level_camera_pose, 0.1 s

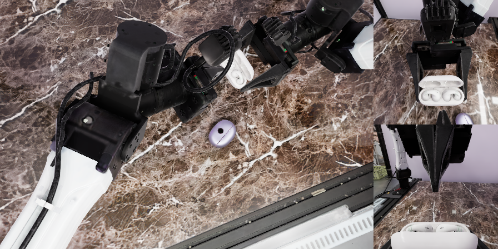R 86 577 210, -85 0 -52, -52 2 85, 68. L 48 527 189, 72 55 43, 51 0 -86, 0. Camera 757, 0 98 19, 100 0 0
R521644303415500448448502585068 L512632297572555543551500414000

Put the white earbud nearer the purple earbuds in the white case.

R521644303415500448448502585027 L512633297572555542563472428000
